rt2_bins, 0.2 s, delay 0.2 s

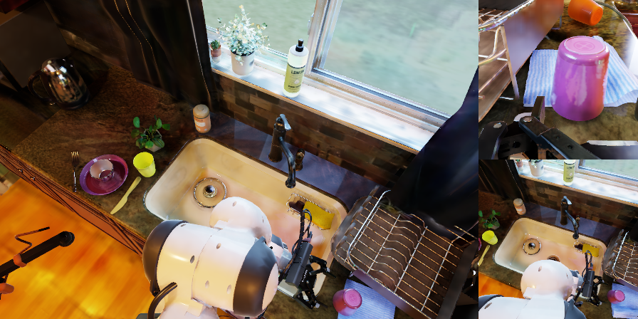R 379 -172 52, 12 -94 -32, -99 -13 1, 90. Camera 78 -28 1074, 46 29 -84, 54 -84 0

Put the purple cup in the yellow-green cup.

0 128 128 128 128 128 128 0
